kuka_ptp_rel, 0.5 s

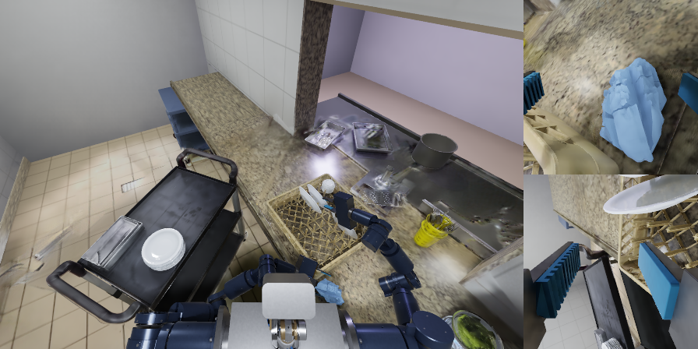R joints 152 -71 52 102 40 -75 -69, 581 -248 290, 73 49 -47, -41 -25 -88, 40. L joints -105 -119 157 -90 -29 67 58, 245 -208 124, -14 -85 -50, -78 41 -47, 91. Camera -94 40 1181, 70 3 -71, 1 -100 -3

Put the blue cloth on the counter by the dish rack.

R: GRIP(39.6)
L: PTP_REL {A1 -0.63, A2 0.53, A3 -0.36, A4 -2.08, A5 -0.41, A6 1.49, A7 -0.59}
L: GRIP(92.0)
